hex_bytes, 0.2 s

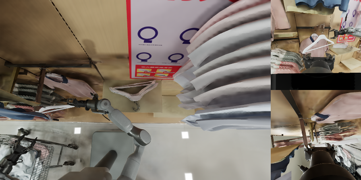R -511 934 160, -99 13 11, 12 98 -16, 80. L -756 1002 -76, 34 28 90, 94 -1 -35, 89. Camera 1250, 0 97 26, 100 0 0

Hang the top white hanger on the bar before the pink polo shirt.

84A77D6708048097FC1B1800800800800800800000
